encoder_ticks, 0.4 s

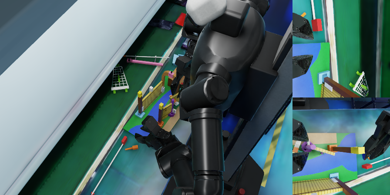R joints -18 -43 49 -157 -56 89 -11, 161 -11 161, 10 50 -86, 98 -18 1, 20. L joints 54 59 -15 -133 43 -1 30, 240 205 88, 73 -25 -63, -23 -97 11, 29. Camera -68 731 1265, 26 -50 -83, -89 -46 0
1843,1554,2609,263,1410,3058,1920,20,2659,2723,1876,535,2539,2041,2387,29

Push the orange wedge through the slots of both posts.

1843,1554,2609,263,1410,3058,1920,20,2635,2533,1790,531,2415,2075,2554,30
